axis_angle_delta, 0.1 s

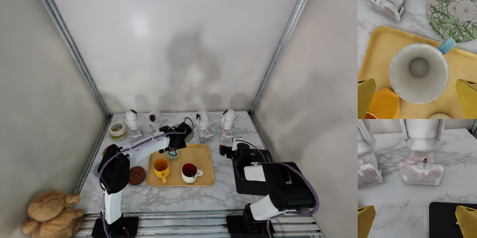R 380 -303 78, 89 -3 -46, -5 -100 -3, 93. L 357 54 130, 47 14 -87, 28 -96 -1, 93. Camera -116 -2 841, 69 1 -72, -1 -100 -2

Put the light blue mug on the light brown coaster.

right position: 0.0 0.0 0.0
left position: 0.4 -0.2 -2.2; rotation: -0.40 -0.88 0.23 0.5
